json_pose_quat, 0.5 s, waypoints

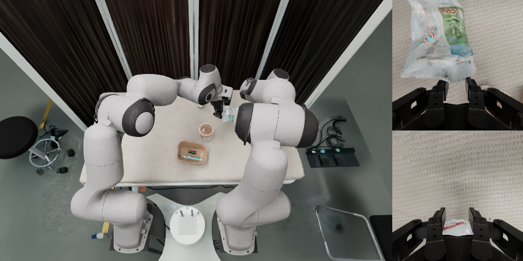R 542 -387 125, 3 7 -100, -99 10 -2, 36. L 533 -185 133, -9 -27 -96, -97 26 2, 27. Camera -129 -46 1130, 48 0 -87, 1 -100 1
{"right": {"position": [0.542, -0.387, 0.125], "rotation": [0.034, -0.669, 0.742, 0.017], "gripper": 0.036}, "left": {"position": [0.533, -0.185, 0.133], "rotation": [0.120, 0.603, -0.785, 0.082], "gripper": 0.027}}

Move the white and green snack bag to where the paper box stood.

{"right": {"position": [0.550, -0.448, 0.080], "rotation": [0.026, -0.668, 0.743, 0.027]}, "left": {"position": [0.555, -0.281, 0.089], "rotation": [0.132, 0.601, -0.782, 0.100]}}
